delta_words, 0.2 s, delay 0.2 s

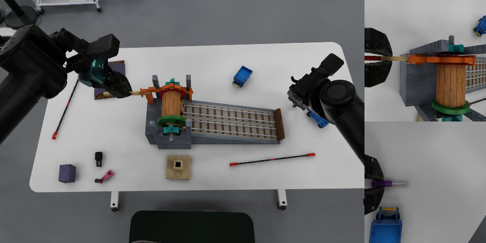R 395 841 423, 27 93 25, 67 0 -74, 10. L -194 685 393, 47 88 -1, -1 0 -100, 8. Camera 860, -3 92 39, 100 4 0

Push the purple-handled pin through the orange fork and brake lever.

R left 1 up 21 near 2 tipnear 1 close 10 L right 0 tipaway 0 close 8
